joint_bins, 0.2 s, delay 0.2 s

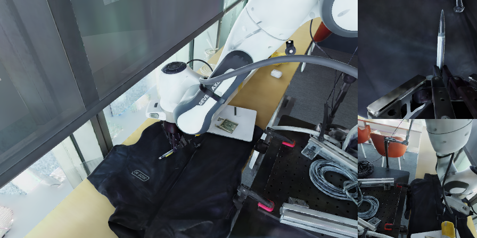R joints 3 49 4 -104 -7 153 -59, 626 83 48, 0 0 -100, -94 33 0, 8. Camera 298 551 747, 40 -60 -69, -83 -55 0

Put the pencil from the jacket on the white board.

127 126 128 126 128 127 127 0
